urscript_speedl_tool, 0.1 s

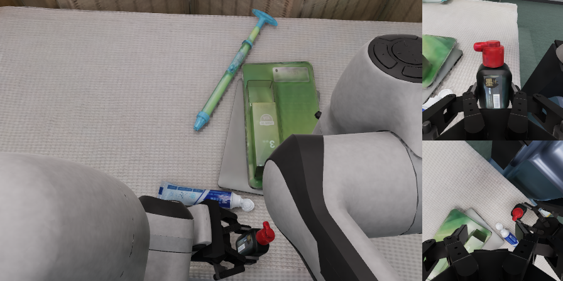R 167 592 197, -1 100 -4, -78 -4 -63, 74. L 72 766 143, 79 62 4, 10 -6 -99, 45. Camera 840, 0 90 44, 100 0 0

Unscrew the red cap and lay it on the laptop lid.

speedl(in_tool([-0.008, 0.131, 0.066, 0.03, -0.02, 0.30]), a=5) # right
rq_move(33) # right
speedl(in_tool([-0.006, 0.003, 0.027, -0.05, 0.46, 0.07]), a=5) # left
rq_move(240) # left
